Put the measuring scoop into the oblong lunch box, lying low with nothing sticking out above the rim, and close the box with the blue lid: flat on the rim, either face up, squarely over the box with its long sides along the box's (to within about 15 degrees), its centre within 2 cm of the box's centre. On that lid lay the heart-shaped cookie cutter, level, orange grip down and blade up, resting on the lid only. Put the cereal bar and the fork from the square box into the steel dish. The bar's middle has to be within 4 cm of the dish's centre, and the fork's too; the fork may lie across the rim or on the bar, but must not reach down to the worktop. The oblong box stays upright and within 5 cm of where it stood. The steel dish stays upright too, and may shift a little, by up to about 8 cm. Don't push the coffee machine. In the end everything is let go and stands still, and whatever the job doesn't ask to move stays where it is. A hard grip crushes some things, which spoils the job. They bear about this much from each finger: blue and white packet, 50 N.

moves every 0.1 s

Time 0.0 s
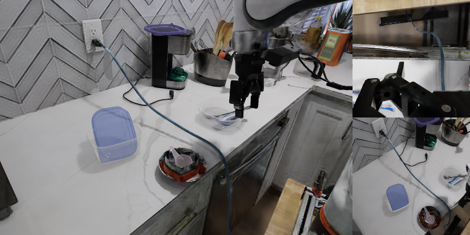C532 R555583386513597481432495427088e626495312

R490500500502501501460
R480501499505502502460
R459502498509505503460
R442503496513508504460
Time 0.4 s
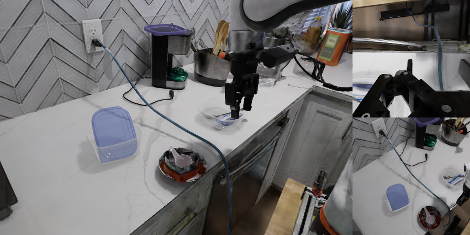C532 R549583386510599486431497428062e625494312

R426505495516510505461
R417506495518511506470
R411506495519512507479
R409506496519512507488
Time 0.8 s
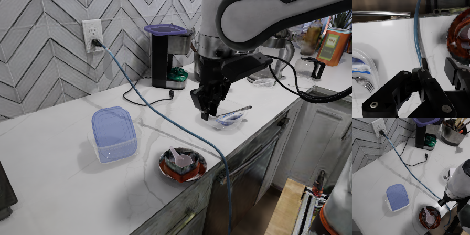C532 R524584385503600505424506436029e619493313

R409505498519512507500
R410505501520512507500
R409505502520513507500
R409505504520513507500
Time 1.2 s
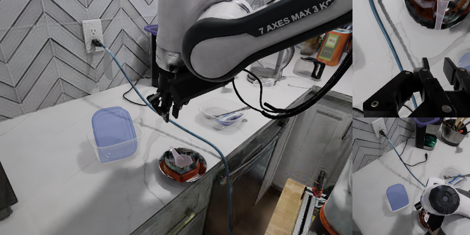C532 R498585383497596527416513447027e606491318

R407506505520513507500
R405506505519513508500
R403506505519513508500
R402507505518513508500
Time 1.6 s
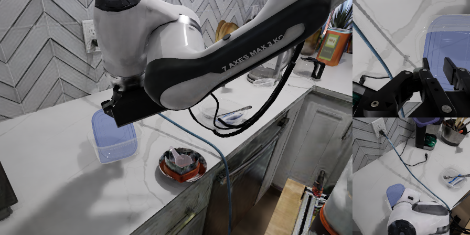C532 R472586382494587549410517459027e588492329

R411506505516513507500
R417506505514512507500
R434506504511511505500
R449505503509509504500
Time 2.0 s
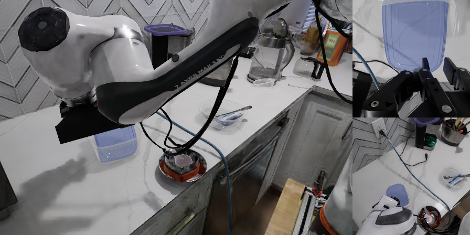C532 R450588383494578562406516470027e569499342

R468502503505507502500
R483499504503505501500
R493497505503503500500
R499495505503502500500
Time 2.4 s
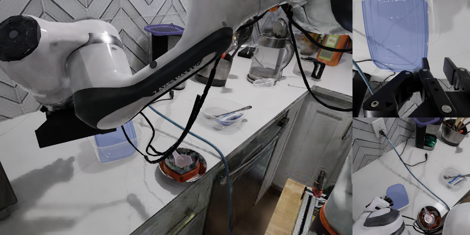C532 R443589383494577563405515473027e562504345

R501496504503502500500
R502497503503502499500
R502498502
hold
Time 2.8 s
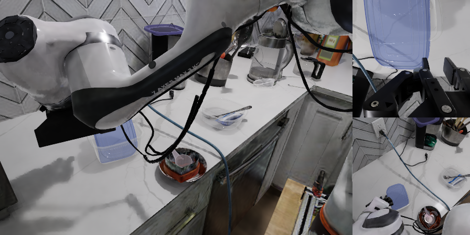C532 R443588383496576565405516475027e562504345

hold
hold
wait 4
R502507505
R503515511500501500500
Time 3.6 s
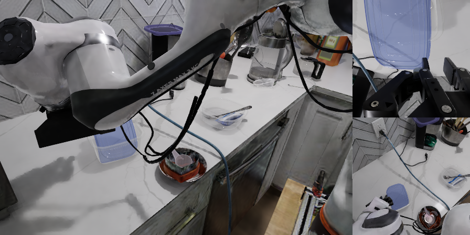C532 R444588384496575566404517476027e561505345

R504521515
R503525517
R502522514
R500519511
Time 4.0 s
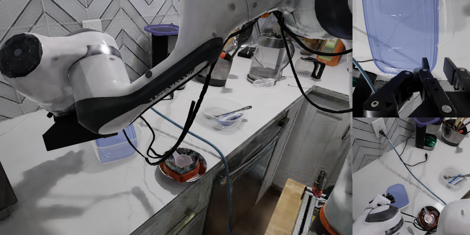C532 R445594389499575566404518478027e559506347

R499514508498499502500
R499510505498499503500
R499508504498498503500
R499506503499498502500
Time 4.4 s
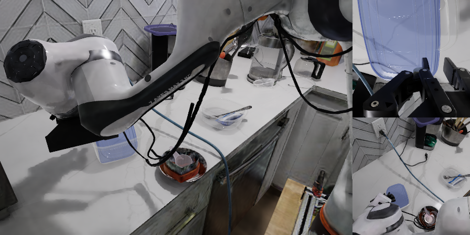C532 R445597391499575566404518479027e558507348

R499505502499498502500
R500505501499498502500
R500504500498498502500
R500504500498498502500
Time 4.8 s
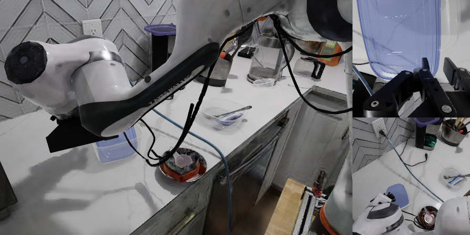C532 R444597392499575566404518478027e558507348

R500503500498498502473
R501503500499499502473
R502501500499499501476
R503499500500499501486
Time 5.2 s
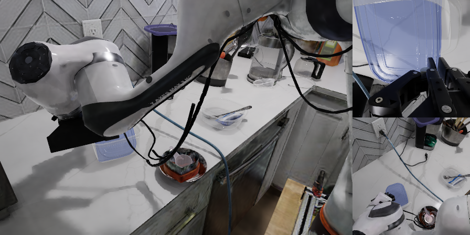C532 R444598392497576565404516477011e559507349

R503499499500499500489
R503499498500500500490
R503499498500500500490
R502499499
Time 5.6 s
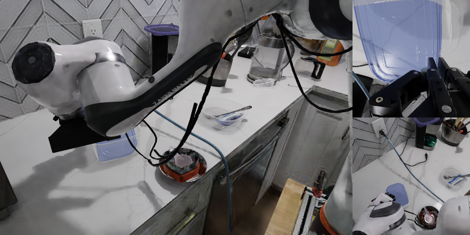C532 R444598392497576565404516477010e559507348

hold
hold
hold
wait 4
R498490502
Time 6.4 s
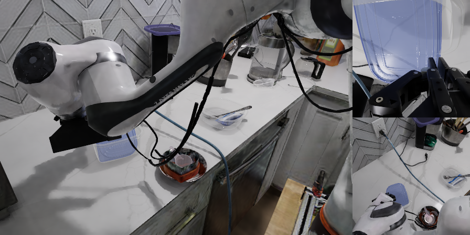C532 R445598392497576565404516477010e560506348

R497481505
R495469508
R494461509498500498491
R495460509489499493491
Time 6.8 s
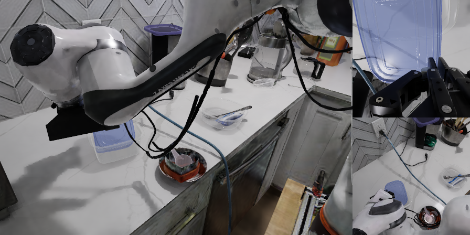C532 R443590394495576565404513477010e561505348

R497462508480499487491
R497469507478499486491
R495477506479499487491
R493493502485499490491
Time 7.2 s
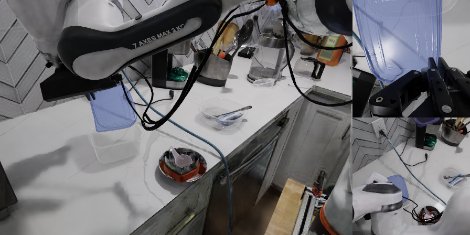C532 R444578397502586551405518475010e562506349

R492505499489498492491
R493511497493498494491
R495510497495499495491
R497507497496499495491
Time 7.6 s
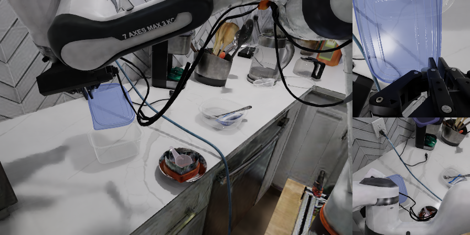C532 R443578397504588547405519473010e559508351

R498505498496499496491
R497503498497499497491
R497502499
R498500499
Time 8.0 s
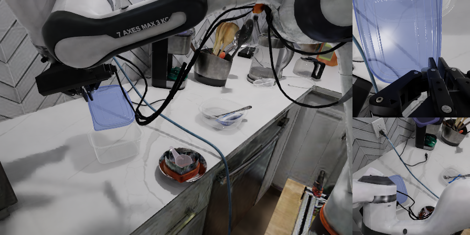C532 R442580396507589544406521472010e557510352

hold
hold
hold
R502500501
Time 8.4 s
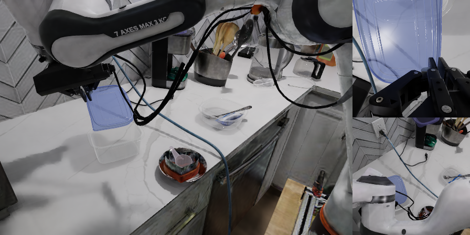C532 R442579396507590544406521472010e557510352

R502500501
R502500501
R502500501
R502500501
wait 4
R509499507499500500491
R516499514498499499491
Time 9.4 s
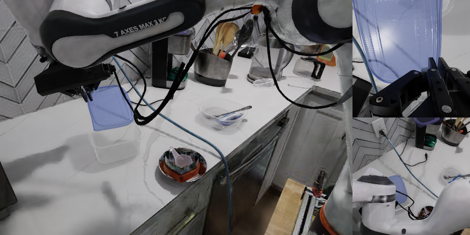C532 R442580396507590544406521472010e557510352

R532499529497498498491
R544498541495497498491
R555498553494496498491
R562498559493495498491
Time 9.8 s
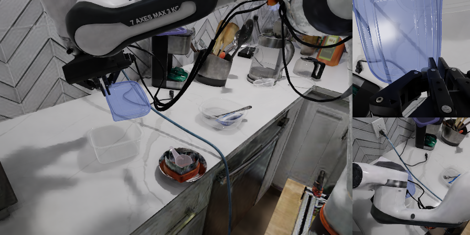C532 R455580409511592538408523469010e564506354

R566498559493495498491
R567499557493494498491
R566500555493494498491
R565500554493494498491
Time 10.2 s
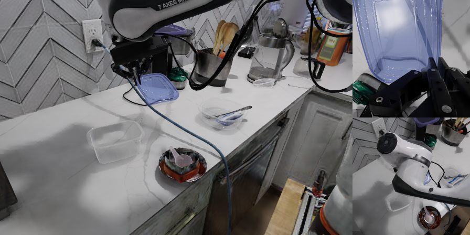C532 R476579428513595529410524464010e574501355

R563500554493494498491
R561500555493494498491
R560500555493494498491
R558500556493494498491
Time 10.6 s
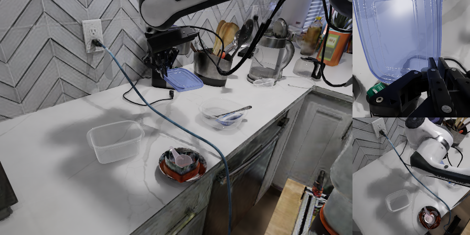C532 R497579446516596522412524459010e580499357

R558503556493493497491
R556505556492493497491
R549516552492494497491
R541529548492495497491
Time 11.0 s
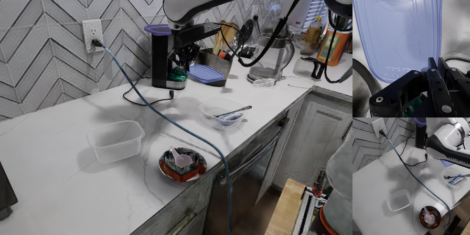C532 R517581462519597516415524453010e583500362

R526547536494496498491
R514560527496497499491
R500566517498497501491
R495568511
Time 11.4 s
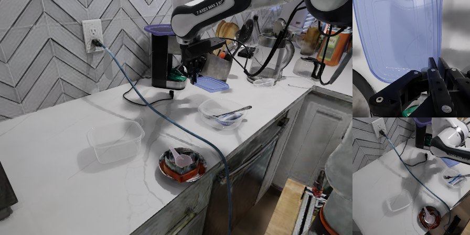C532 R524598469520598510416522451010e583504369

R494558507
R495547507503498500491
R495533507503499500491
R495526506503500500491
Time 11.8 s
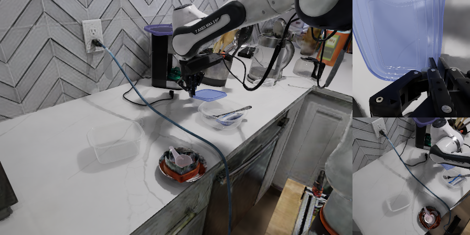C532 R524610469519598509417521449010e582507373

R494521505503500500491
R494519505504500500491
R494517505504500500491
R494517504503500500491
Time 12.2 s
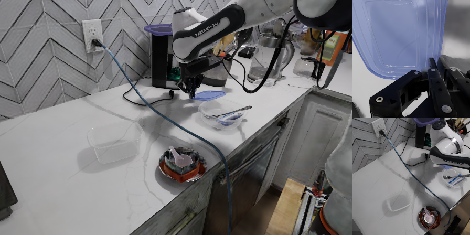C532 R524612470519598510417522449009e581507374

R494516503
R495516503
R495516503
R495516503
R495516503502501500515
R495516502502501500515
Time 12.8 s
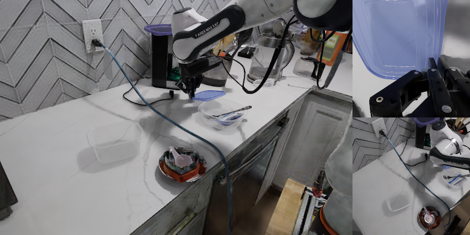C532 R524613470519598511417522449014e581507374

R495515501501501500515
R497514501501500500506
R500512500
R500511500
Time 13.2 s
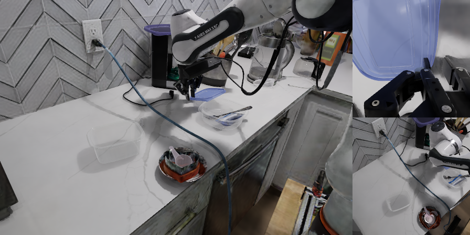C532 R523614471519597512417522449024e581508374

R500511500
R500511500
R500511500
R500511500
R500511500
R500511500
R500511500
R500511500
R500511500
R500501500498501502500
R500491500497501504500
R500469499494501508500
R499448498491500512500
R499430482490497514500
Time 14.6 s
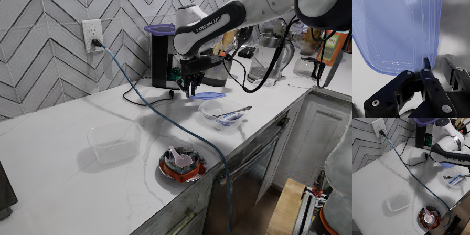C532 R523609471511599507414513451024e583506372

R497419464490495515500
R495435437492492510500
R495455417495490506500
R497477402497489502500
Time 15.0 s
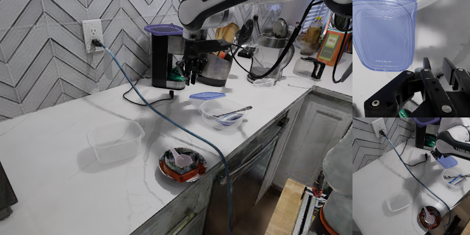C532 R519592457500600500416500446024e588499361

R500488396499489500500
R503492397501489500500
R503492401502490500500
R503491403503490501500
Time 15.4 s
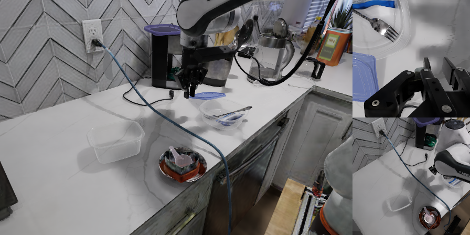C532 R517592428501600497421499439024e591492341

R502491405503490501500
R501491406504489501500
R500491408504489502500
R500492409504489502500
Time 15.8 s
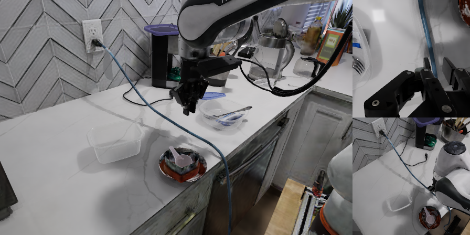C532 R516592403502600496426499433024e596491324

R499493409504489502500
R500498416504492502500
R500502422503495501500
R501504440503498501500
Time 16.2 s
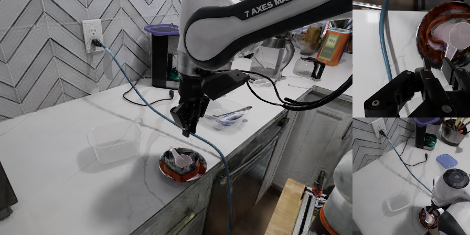C532 R514593377501600497432499427024e605493308

R500504455503499501500
R499500474503500502500
R497497487502500502500
R496495494
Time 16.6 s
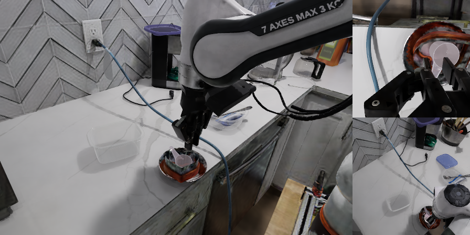C532 R516596366502600498432500426024e610495302

R495494496
R494493496
R494493496
R495494496
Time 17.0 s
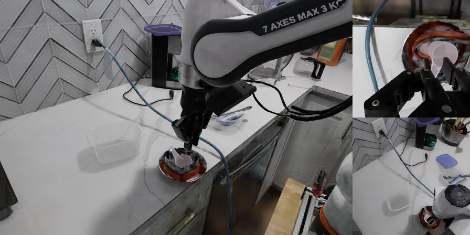C532 R515595366500600499432499426024e610495301

R496495497
R498496499
R499498501
hold
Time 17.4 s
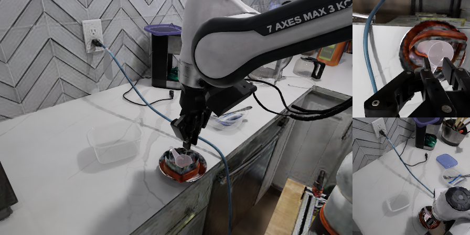C532 R514594365499600500433500426024e611496300

hold
hold
hold
hold
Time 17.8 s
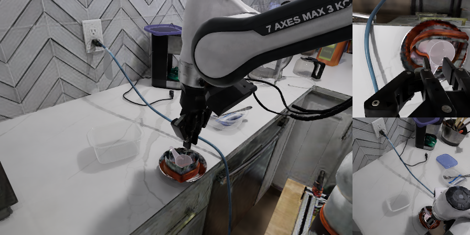C532 R514594366500600500432500426024e611495300

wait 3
R499511499
R499522499500498500500
R499533500
R500539501
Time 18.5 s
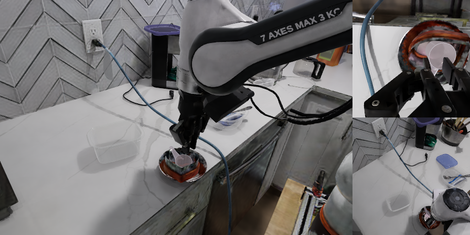C532 R514599365500600500433500426024e609495302

R501536501
R501531502
R501523502
R501517502
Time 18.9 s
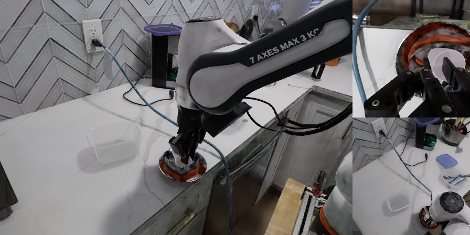C532 R514607365500600499433500425024e606494305

R501512501
R501510501
R502507501
R502506501
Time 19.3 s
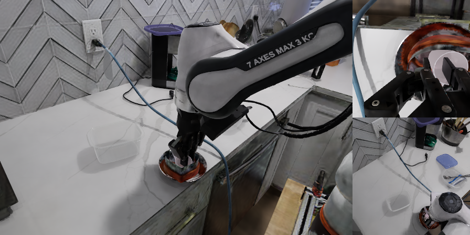C532 R513609365500600499434500425024e605493306

R502505501
R502504501
R502504501501500500476
R502504501501500500476
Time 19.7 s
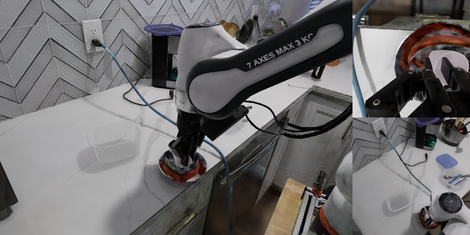C532 R514609365500600499434500425016e605493306

R502504500501500500480
R501503500501500500489
R501502500500500500495
R502502500500500500495
